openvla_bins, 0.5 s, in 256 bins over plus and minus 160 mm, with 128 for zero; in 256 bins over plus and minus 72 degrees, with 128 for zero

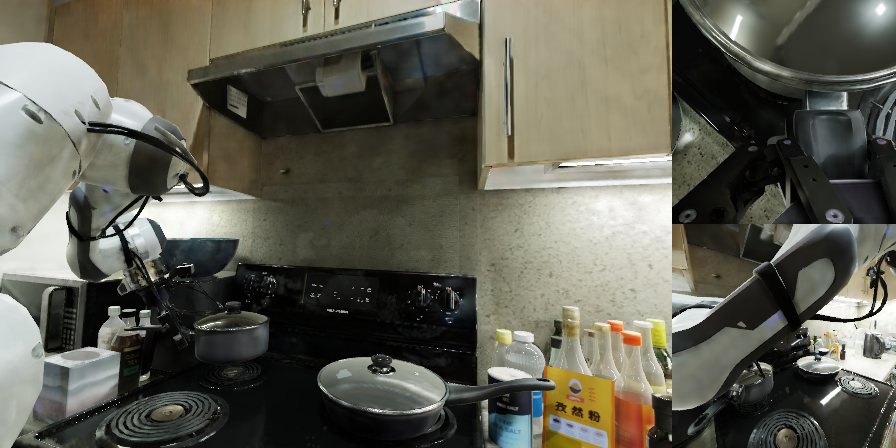R -388 298 826, 42 90 9, 37 -8 -93, 39. Camera 351, 2 -100 7

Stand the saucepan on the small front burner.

152 118 76 128 133 128 1
